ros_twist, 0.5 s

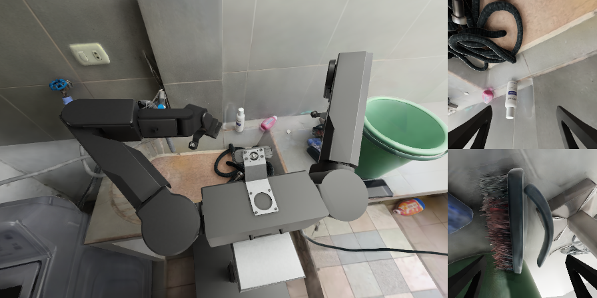R 530 -575 80, 7 -39 -92, 76 -57 30, 92. L 491 79 218, 34 -25 -91, 57 82 0, 74. Base. Camera -13 107 781, 58 -10 -81, -18 -98 0

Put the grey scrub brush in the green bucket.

right_twist: {linear: {x: 0.006, y: -0.032, z: -0.066}, angular: {x: -0.03, y: 0.02, z: 0.00}}
right_gripper: {position: 0.093}
left_twist: {linear: {x: 0.000, y: 0.000, z: 0.000}, angular: {x: 0.00, y: 0.00, z: 0.00}}
left_gripper: {position: 0.074}
cmd_vel: {linear: {x: 0.000, y: 0.000}, angular: {z: 0.000}}
